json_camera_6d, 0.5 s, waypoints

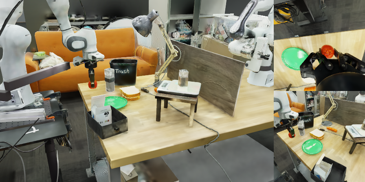R -282 -41 1456, -1 93 37, -23 -36 90, 55. Camera 576, 0 -93 -38
{"arm": {"position": [-0.282, -0.041, 1.456], "rotation": [-0.973, 0.080, -0.215, -0.229, -0.362, 0.904], "gripper": 0.055}}

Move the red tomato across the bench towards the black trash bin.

{"arm": {"position": [-0.298, -0.037, 1.494], "rotation": [-0.980, 0.073, -0.186, -0.200, -0.366, 0.909], "gripper": 0.040}}
